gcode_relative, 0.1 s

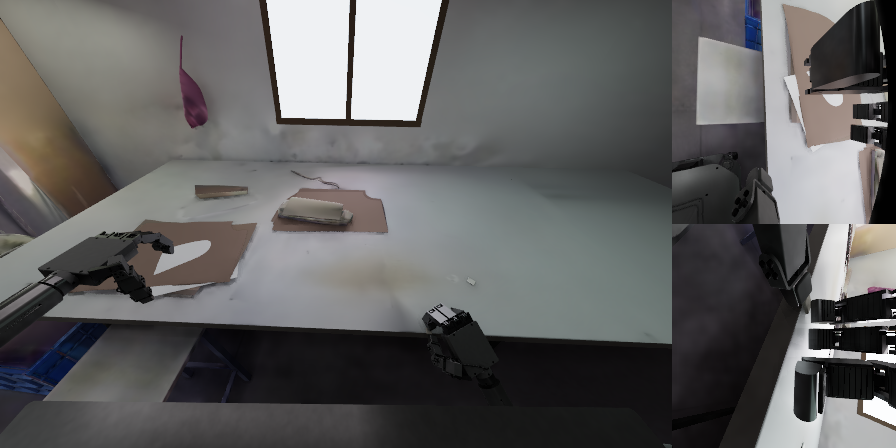R 382 -292 3, 55 39 -74, -83 13 -55, 10, tips -61 -81 123, -60 -95 119, -36 -110 118, -6 -90 64. L 403 474 218, 2 -17 -99, 91 41 -5, 123, tips -61 49 146, -93 188 127, -70 213 122, -11 105 33. Base. Camera 52 -1 664, 79 0 -61, 1 -100 1

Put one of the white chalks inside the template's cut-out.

T1 G91 G1 X0.0 Y0.0 Z0.0 A0.0 B0.0 C0.0 S11.4
T2 G91 G1 X0.0 Y0.0 Z0.0 A0.0 B0.0 C0.0 S123.5
